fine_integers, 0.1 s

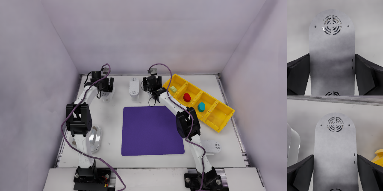R 595 -14 91, 86 10 -51, 13 -99 2, 70. L 566 307 85, 69 -12 -72, -17 -98 0, 70. Camera -83 6 989, 55 3 -84, 4 -100 -1
59484,-1386,9128,-26803,-1840,-15323,7010,56611,30651,8511,28396,-2497,11541,7027

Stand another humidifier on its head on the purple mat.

59396,-1401,8099,-26899,-1931,-15069,2973,56078,30384,10574,28427,-2575,11317,2902
